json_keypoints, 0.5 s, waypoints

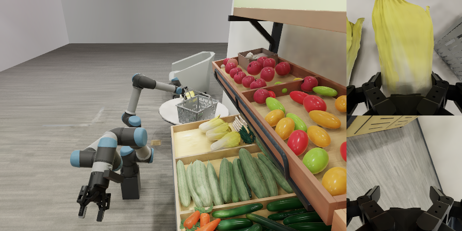R 34 -1162 412, -10 -83 -55, -42 -47 78, 85. L 549 668 90, 48 -19 -85, 11 -96 27, 77. Camera 304 -1731 1091, 3 90 -44, 100 -4 0
{"right": {"points": [45.0, -1062.9, 477.8, 55.5, -1138.0, 371.1, 11.7, -1187.0, 452.7]}, "left": {"points": [491.0, 690.2, 192.5, 554.2, 621.2, 103.1, 544.0, 714.3, 76.8]}}

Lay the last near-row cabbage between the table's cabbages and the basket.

{"right": {"points": [45.1, -1062.9, 477.9, 55.6, -1138.0, 371.2, 11.8, -1187.0, 452.8]}, "left": {"points": [492.4, 689.4, 172.7, 553.3, 639.0, 77.9, 547.2, 694.3, 62.2]}}
